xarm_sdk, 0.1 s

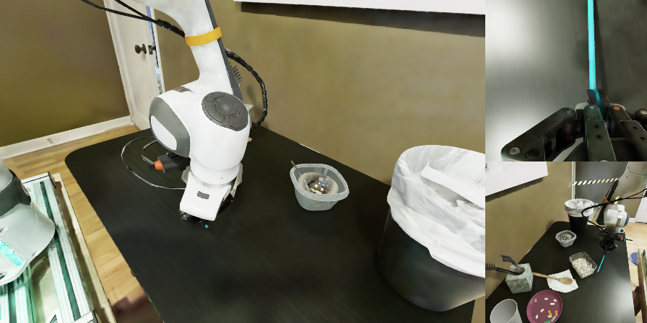R 345 -142 64, 4 28 -96, 99 -14 0, 5. Camera 137 -496 519, 56 61 -56, 76 -65 5
arm.set_servo_cartesian([344.8, -142.3, 63.8, 179.9, -16.2, 82.2])
arm.set_gripper_position(53)

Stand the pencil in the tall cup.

arm.set_servo_cartesian([325.0, -134.7, 134.5, 177.1, -12.0, 86.9])
arm.set_gripper_position(2)
